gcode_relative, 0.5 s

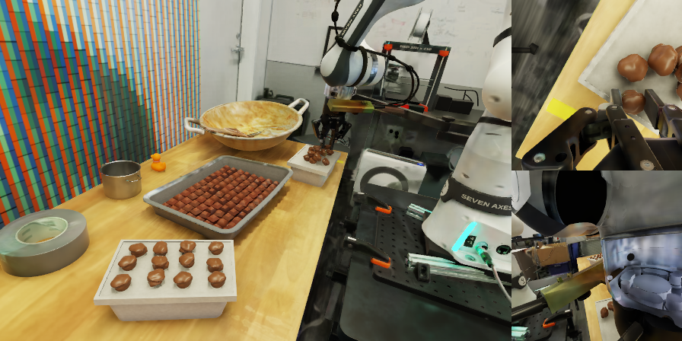R 370 -285 81, 1 -1 -100, 82 58 0, 24. Camera 213 680 414, 35 -83 -43, -90 -43 9

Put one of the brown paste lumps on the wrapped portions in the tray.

G91 G1 X0.3 Y0.5 Z15.9 A0.1 B-0.2 C0.0 S23.2
